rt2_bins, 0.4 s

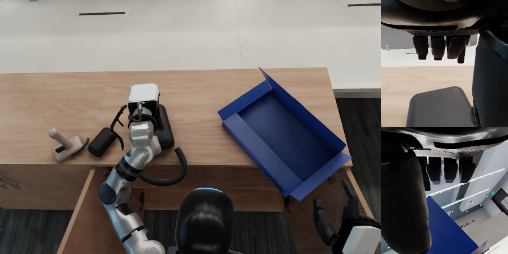R 215 -296 1040, 95 26 -19, -27 35 -90, 91, tips 0 -75 196, 1 -179 207, 12 -114 113, 30 -118 109, 54 -128 112. L 443 200 1019, 29 -8 -95, 93 27 26, 90, tips -10 66 200, -14 164 205, -9 106 114, 9 110 112, 30 124 107. Camera 3 -3 1751, 46 11 -88, 13 -99 -6

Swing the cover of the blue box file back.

0 171 120 125 130 126 132 49 128 128 128 128 128 128 128 128 128 128 128 128 128 128 128 123 34 118 173 138 62 20 128 128 128 128 128 128 128 128 128 128 128 128 128 128 128
